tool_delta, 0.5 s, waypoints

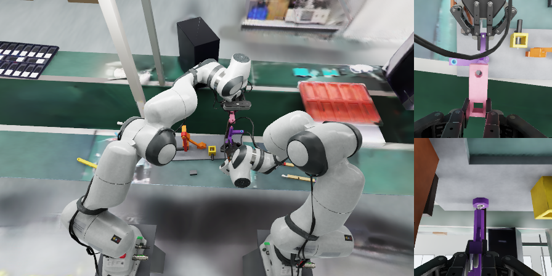R 159 1080 650, -4 49 87, -100 0 -5, 15. L 153 935 739, 1 100 0, -100 1 -5, 24. Camera 1185, 2 85 53, 100 -2 0

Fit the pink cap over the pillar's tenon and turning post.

R504502505500501499485 L500500500500500500476
